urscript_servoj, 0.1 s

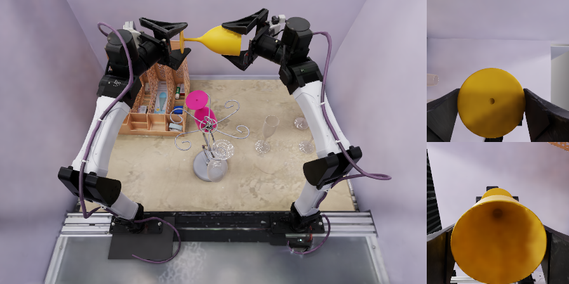R joints 18 103 120 -19 -36 90, 420 -29 508, 59 81 -2, -2 -1 -100, 88. L joints -15 90 106 -16 19 -90, 427 98 508, 83 -56 -1, 1 0 100, 75. Camera -161 11 951, 49 0 -87, 0 -100 0
servoj([0.3215, 1.7900, 2.1020, -0.3267, -0.6199, 1.5650]) # right
rq_move(3) # right
servoj([-0.2576, 1.5747, 1.8448, -0.2728, 0.3396, -1.5750]) # left
rq_move(39) # left

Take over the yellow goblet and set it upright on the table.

servoj([0.3192, 1.8054, 2.1228, -0.3376, -0.6198, 1.5658]) # right
rq_move(1) # right
servoj([-0.2576, 1.5747, 1.8448, -0.2731, 0.3396, -1.5740]) # left
rq_move(157) # left
